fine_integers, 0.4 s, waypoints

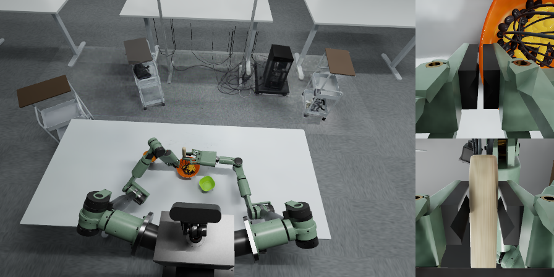R 473 116 188, 8 100 -4, -100 8 1, 21. L 464 182 61, 6 -29 -96, -1 -96 29, 3. Camera -187 -33 1391, 55 1 -83, 5 -100 2
47272,11594,18844,-11688,12794,11363,2094,46376,18240,6083,28477,29,847,319

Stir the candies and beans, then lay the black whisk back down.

48443,8220,19079,-11730,12805,11226,0,46375,18234,6097,28546,66,843,0
